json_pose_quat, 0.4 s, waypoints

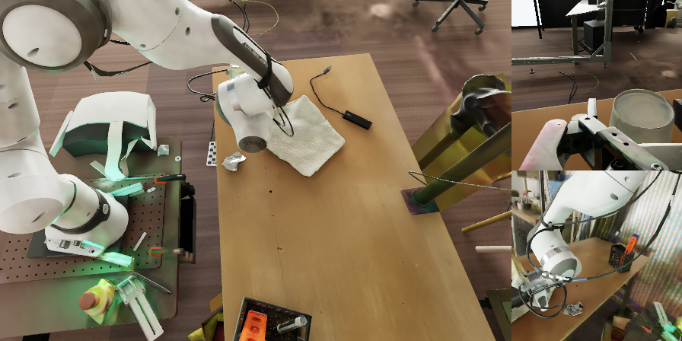R 497 425 85, 15 96 -23, 99 -16 -1, 73. Camera 432 -267 724, 3 47 -88, 100 -6 0
{"arm": {"position": [0.497, 0.425, 0.085], "rotation": [0.405, -0.598, -0.507, -0.471], "gripper": 0.073}}

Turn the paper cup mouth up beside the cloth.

{"arm": {"position": [0.501, 0.427, 0.083], "rotation": [0.405, -0.598, -0.506, -0.471], "gripper": 0.059}}
